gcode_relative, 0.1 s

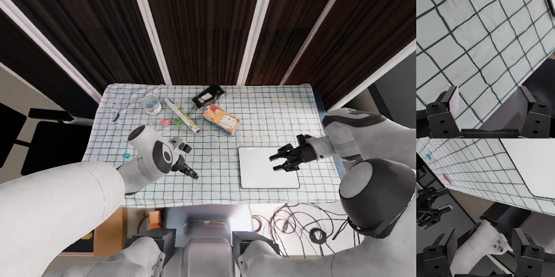R 385 -312 154, -26 88 -40, -54 -47 -70, 51. L 334 57 115, -21 -46 -86, -47 -72 50, 54. Camera 186 -22 865, 40 1 -92, 3 -100 0

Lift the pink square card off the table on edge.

T1 G91 G1 X2.4 Y11.4 Z2.9 A0.6 B1.6 C-1.1 S60.3
T2 G91 G1 X-0.5 Y11.4 Z0.1 A0.7 B-0.9 C-1.2 S59.4
